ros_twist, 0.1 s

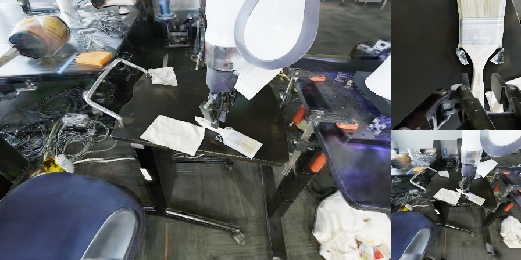R 429 70 38, -1 0 -100, 54 84 0, 33. Camera 439 463 386, 10 -71 -70, -99 -13 -1

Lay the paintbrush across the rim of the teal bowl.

twist: {linear: {x: 0.003, y: 0.001, z: -0.016}, angular: {x: 0.00, y: 0.00, z: 0.00}}
gripper: {position: 0.033}
